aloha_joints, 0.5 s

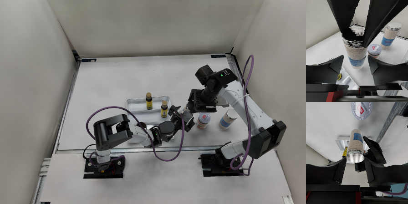R joints 27 80 84 -86 -4 115, 216 -148 220, 10 12 -99, -99 -2 -10, 57. L joints -75 106 44 61 -31 8, 217 -130 146, 73 -68 -2, -67 -72 -16, 85. Camera -189 35 950, 51 1 -86, -2 -100 -2
[-1.305, 1.849, 0.768, 1.061, -0.548, 0.144, 0.99, 0.464, 1.393, 1.463, -1.497, -0.064, 2.015, 0.67]

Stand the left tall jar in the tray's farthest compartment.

[-1.288, 1.868, 0.809, 1.053, -0.517, 0.149, 1.00, 0.464, 1.393, 1.463, -1.497, -0.064, 2.015, 0.19]
